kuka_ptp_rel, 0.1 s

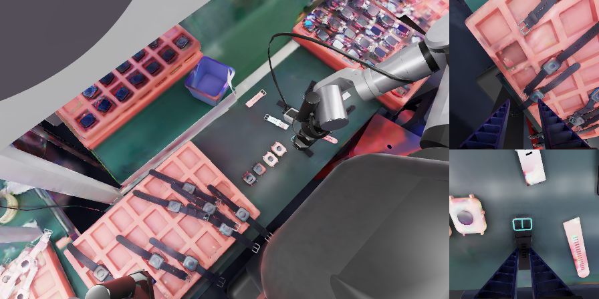R joints -58 -90 98 -114 -70 41 -40, 198 -383 15, 0 0 -100, -5 -100 0, 18. L joints -16 66 -12 -144 73 105 -32, 207 249 167, 0 0 -100, 87 -49 -1, 44. Camera 176 39 862, 24 -23 -94, -70 -71 0

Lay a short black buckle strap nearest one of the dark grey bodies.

R: PTP_REL {A1 -0.83, A2 -1.53, A3 -0.39, A4 -1.50, A5 -0.99, A6 0.92, A7 -0.60}
R: GRIP(0.0)
L: GRIP(43.6)
